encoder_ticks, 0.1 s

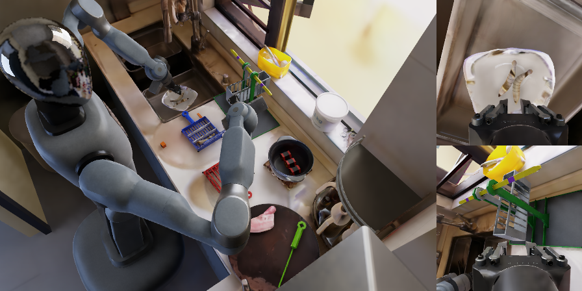R joints 33 36 -66 104 154 -22 28, 554 -26 451, 41 65 -64, 10 -73 -68, 34. L joints 143 33 -69 -97 36 3 39, 491 398 146, 38 18 -91, -44 90 -1, 23. Camera 57 -670 1413, 29 45 -84, 84 -54 0
2424,2459,1298,3237,3802,1794,2372,34,3674,2421,1267,949,2461,2080,2488,23

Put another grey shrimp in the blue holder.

2424,2459,1298,3237,3802,1794,2372,34,3677,2421,1268,954,2464,2081,2484,24
